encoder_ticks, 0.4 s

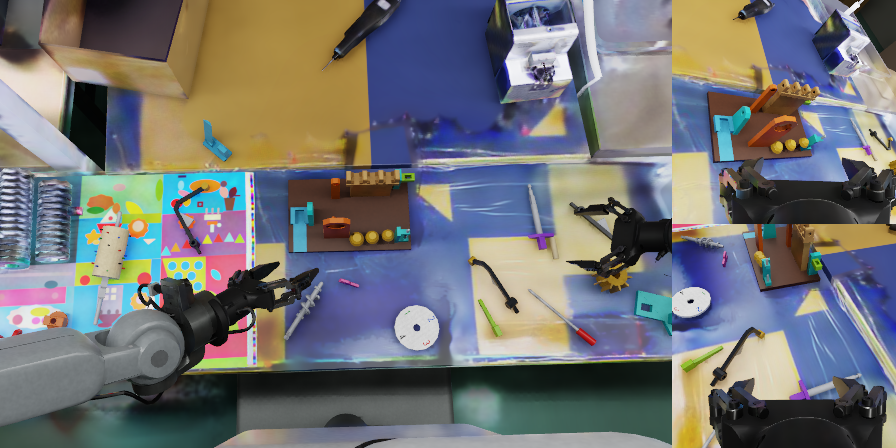R joints 62 5 -135 84 43 17 -48, 372 -406 133, 20 57 -80, 96 -27 5, 89. L joints 160 17 -75 -129 -103 -12 -11, 320 83 197, 50 -64 -59, -27 -76 60, 89. Camera 136 23 1135, 26 -1 -96, -3 -100 0
2752,2105,514,3005,2537,2244,1502,89,3868,2240,1197,585,875,1915,1924,89

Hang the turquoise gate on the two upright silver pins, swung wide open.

2538,2000,759,2871,2362,2295,1416,89,3868,2240,1197,585,875,1915,1924,89
